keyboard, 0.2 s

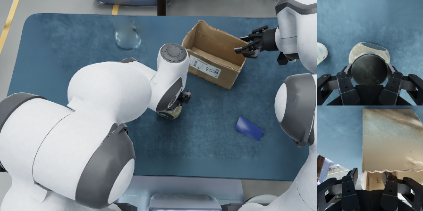R 295 890 593, -62 71 32, -49 -3 -87, 45. L 29 949 389, -1 100 -1, 100 1 -8, 61. Camera 1041, -1 93 37, 100 1 0

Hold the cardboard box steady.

R> w1 x40 L> a1 r2 k1 x40
